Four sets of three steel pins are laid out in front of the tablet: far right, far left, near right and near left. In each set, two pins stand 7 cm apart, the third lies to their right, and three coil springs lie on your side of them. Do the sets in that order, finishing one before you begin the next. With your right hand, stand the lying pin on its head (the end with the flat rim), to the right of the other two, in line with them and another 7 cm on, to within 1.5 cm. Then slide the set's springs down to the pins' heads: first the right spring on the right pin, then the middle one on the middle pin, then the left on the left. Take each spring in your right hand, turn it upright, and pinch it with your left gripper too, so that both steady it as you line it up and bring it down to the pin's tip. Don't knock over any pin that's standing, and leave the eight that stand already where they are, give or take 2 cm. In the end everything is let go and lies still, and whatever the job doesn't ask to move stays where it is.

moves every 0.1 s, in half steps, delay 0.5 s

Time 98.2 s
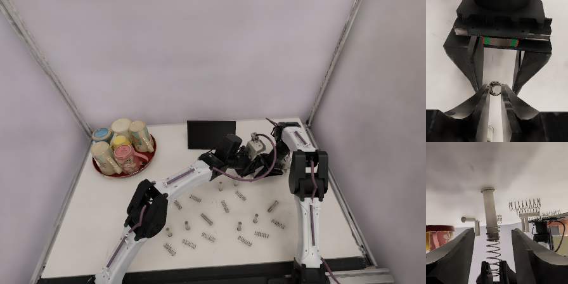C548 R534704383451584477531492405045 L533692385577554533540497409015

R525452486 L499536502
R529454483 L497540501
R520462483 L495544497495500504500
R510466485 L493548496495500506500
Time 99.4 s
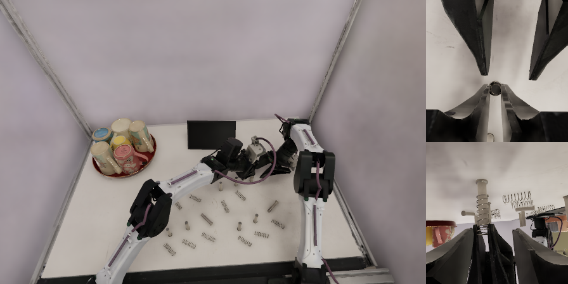C548 R541699383450584477530492405046 L534698386577554532540497408015

R498490504 L490524493495500506517
R498490504 L489514494495500506500
R498490504 L489494494495500504500
R498492504 L489480494495500504500
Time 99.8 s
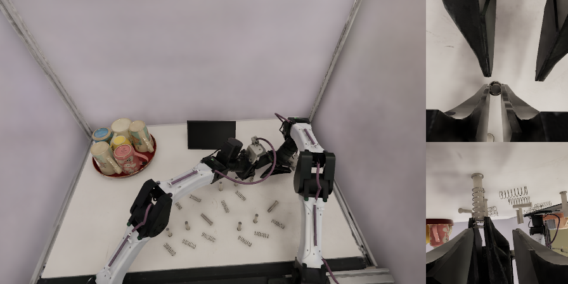C548 R540698382450583476530491405046 L534698386577554532540497408015

R498496504 L484462492
L480440492
R490494497513492498500 L472420490
R480484494523482494500 L464398490
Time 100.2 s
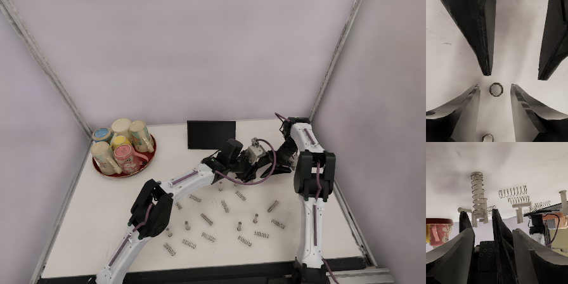C548 R540697382450583476531491405046 L534700386577555532540497408036

R474482489536472492500 L454380485505502494500
R474488489542466488500 L445374480507506495500
R481504493542466488500 L425386475507512495500
R491518500540468487500 L413404473508518497500
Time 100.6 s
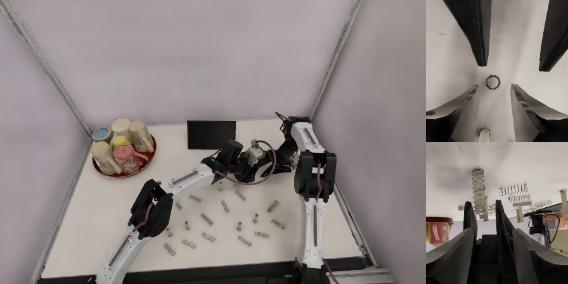C548 R540696382450583477531492405046 L533702384575559529540495409036

R496526507535474489500 L418428471507520499500
R498528508533474488492 L417434468507524499500
R497524510535474489492 L418438462508528497500
R495522509533474488494 L418444455507528499500
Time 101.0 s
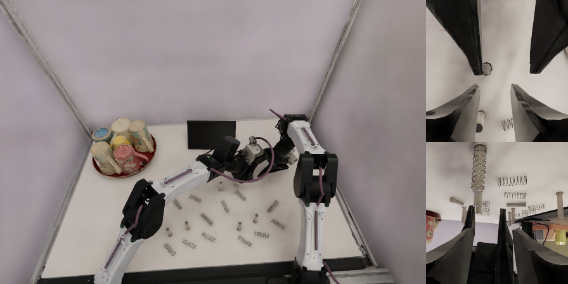C548 R535690379454587484542505409046 L529693380576559528538494408036

R494520508538474488500 L411440454508530497500
R493520510540472487500 L411436454509532496500
R495522509535476489500 L423444458509530496500
R494520512540472489500 L426452455506528497500
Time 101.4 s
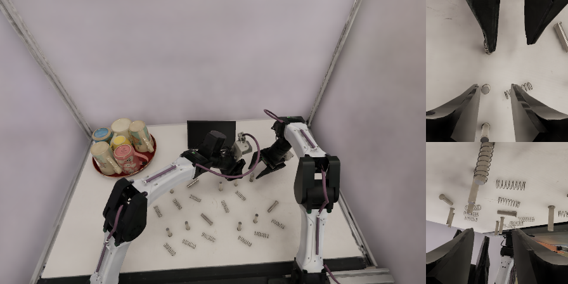C548 R533690377459591492554517417042 L518686377578558522531494405036

R493522514543470486500 L429460454505528498500
R490526511548466486500 L445470458503524499500
R488522514550464486500 L460472468503516499500
R487518520555462486500 L476474476503510499500
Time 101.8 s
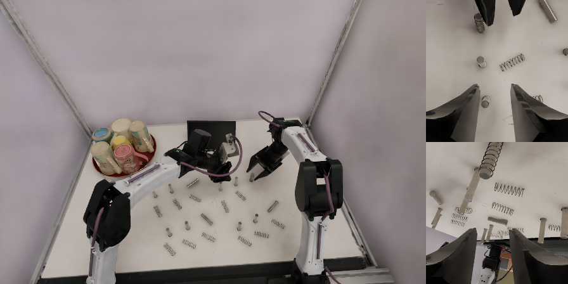C548 R531690376462593499563525426038 L508682373580558515521495402036

R487518525555462486500 L482478477503508499500
R489520526556462484500 L483476480
R487520525557462485500 L485474481
R489520526557464485500 L487474486
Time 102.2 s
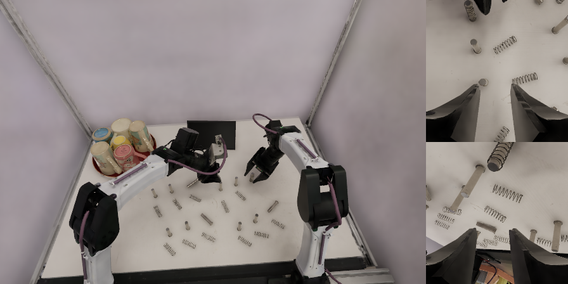C548 R529691373466593510575534443038 L499678369582556507510497401036

R488518528559464486500 L490480493
R486516531558464488500 L494494499
R485514533559464486500 L497506501
R485514533559464486500 L499512502
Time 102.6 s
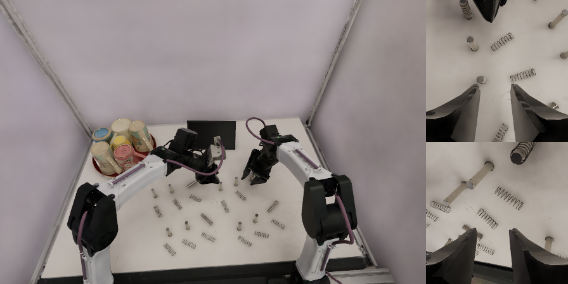C548 R525691371466591523585540466038 L498678368582556504507498400036

R483512532561464487500 L501510503
R483510532560462488500 L501510503
R483508532562464489500 L501508503
R482506534562464489500 L501508503
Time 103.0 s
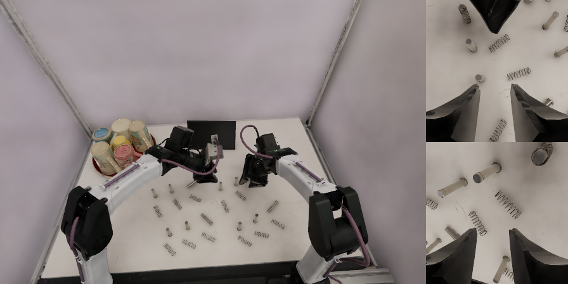C548 R523693368465587536591540490038 L496674366583555504505499400036

R482508531562464489500 L501508503
R482506531564462490500 L501508503
R482504531564462490500 L501508503
R484504530564462490500 L501508503
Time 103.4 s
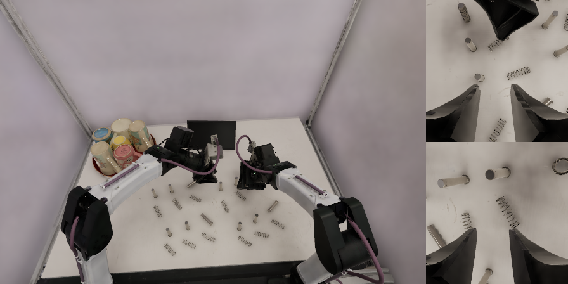C548 R521695367462580546592535516038 L496674366583555504505499400036

R481500528560464493500 L501508503
R481496528552470495500 L501508503
R485494528543478500500 L501506503
R488494528536482501500 L501504503
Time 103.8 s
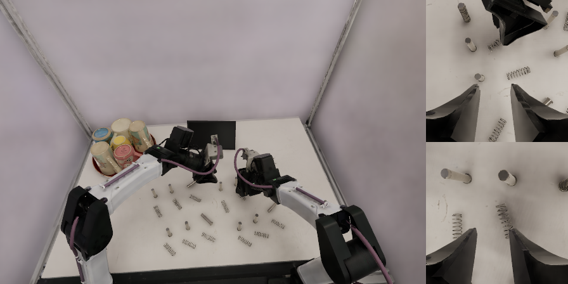C548 R519698366457572554590526536038 L496674366583555504505499400036

R492500523530484502500
R493508517527486500500
R496510516521490502500
R498508517517494502500
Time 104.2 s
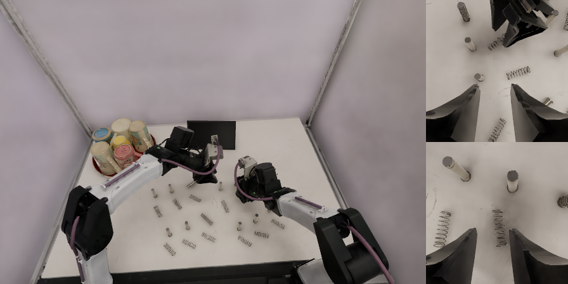C548 R519702366451563561583511555038 L496675366583556504505499400036

R498506517512496502500
R499508515510498503500
R502510514508498502500
R502512513508498502500
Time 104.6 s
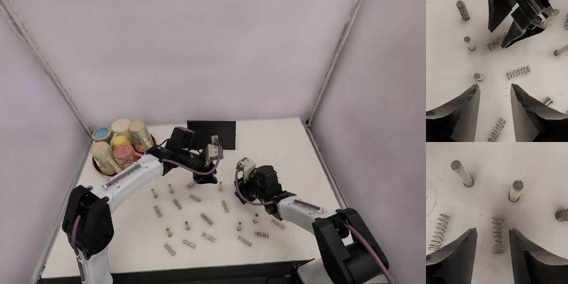C548 R518702367447557563579505562038 L496675366583556503505498400036

R501510512506500501500
R499502511506500501500
R496490512507500504500
R496488512507500504500
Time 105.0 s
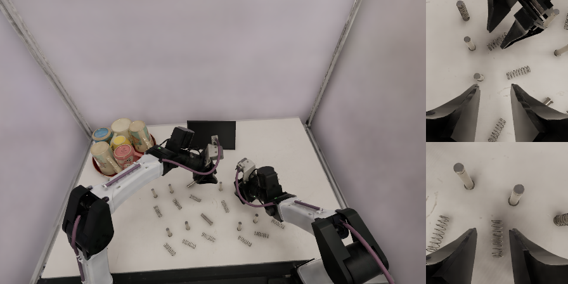C548 R517701367446554564577503563038 L496675366583556503505498400036

R497492505
hold
hold
R502504496
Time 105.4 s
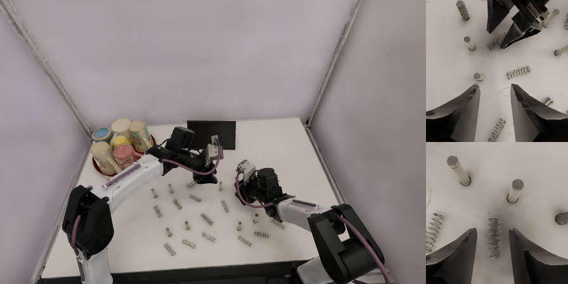C548 R518704368446554564577502564038 L496675366583556503505498400036

R502504496
R502504496
R502504496
R501504498
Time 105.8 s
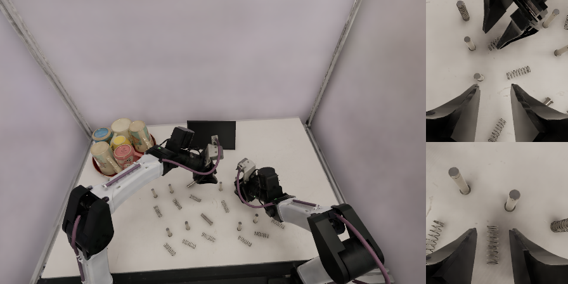C548 R517702369445551566577501564038 L496675366583556503505498400036

R501504498
R501504498
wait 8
R501512498
R501526498500498500500
R500538500
R497536505504496500500
R494518512510496503500
R492502516513496505500
R494500512512496504500
